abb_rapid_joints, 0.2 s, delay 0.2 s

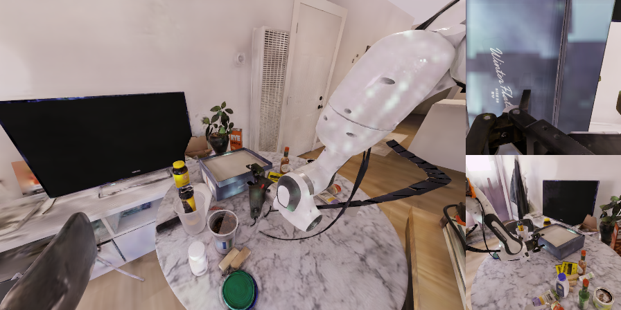R joints 38 50 -22 -114 -139 116 -90, 712 76 133, 96 -25 -7, 7 1 100, 89. Camera 331 530 531, 65 -61 -44, -70 -72 -3
MoveAbsJ [38.4,50.5,-21.8,-114.4,-138.6,115.9,-90.3], vmax, fine, tool0;
g_MoveTo 88.6;

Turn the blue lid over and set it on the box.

MoveAbsJ [38.3,50.4,-21.3,-114.5,-138.2,116.0,-90.5], vmax, fine, tool0;
